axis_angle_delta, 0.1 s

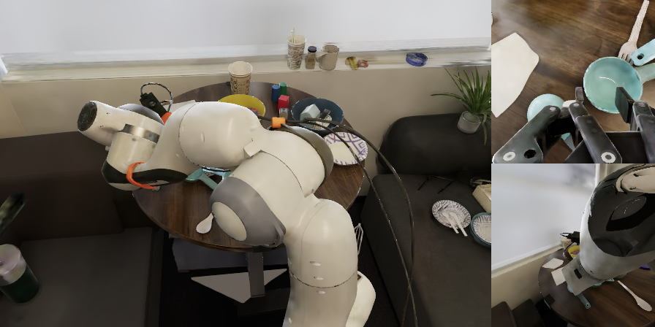R 533 318 90, 43 -43 -79, -83 -54 -15, 40. Camera -306 171 897, 70 -4 -71, -6 -100 0

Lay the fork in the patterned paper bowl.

position: 2.5 -5.8 -0.7; rotation: 0.11 0.27 -0.96 22.2; gripper: 4.0
